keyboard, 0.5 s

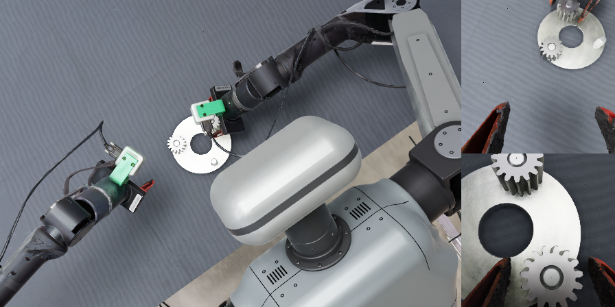R -41 1274 281, -53 83 -18, -30 1 96, 57. L -192 1150 145, 33 82 46, 81 0 -59, 69. Camera 1301, 0 99 16, 100 0 0

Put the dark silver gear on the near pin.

R> d12 r50 s1 e4 z32
